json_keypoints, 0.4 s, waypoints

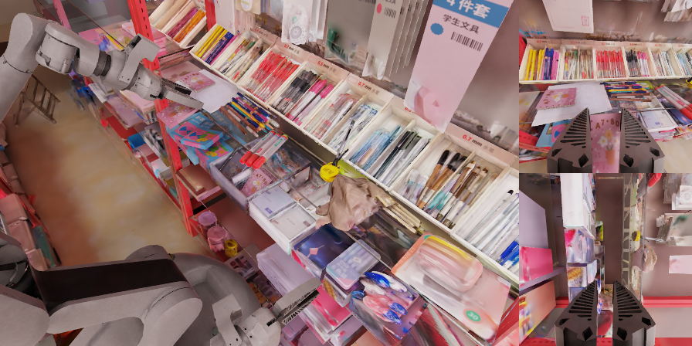R 425 -343 125, 100 -3 0, 0 0 100, 37. L 487 212 302, 77 -13 -62, -12 -99 5, 73. Camera 110 -563 840, 44 56 -70, 78 -63 -1
{"right": {"points": [305.0, -339.4, 124.7, 424.9, -343.3, 96.4, 425.0, -343.3, 153.0]}, "left": {"points": [394.1, 227.5, 376.3, 481.1, 166.1, 304.0, 492.7, 258.6, 299.6]}}

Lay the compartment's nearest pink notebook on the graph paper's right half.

{"right": {"points": [305.1, -339.3, 124.8, 425.0, -343.1, 95.9, 425.0, -343.2, 153.7]}, "left": {"points": [491.7, 254.9, 390.1, 574.4, 199.4, 309.6, 580.1, 288.2, 303.7]}}
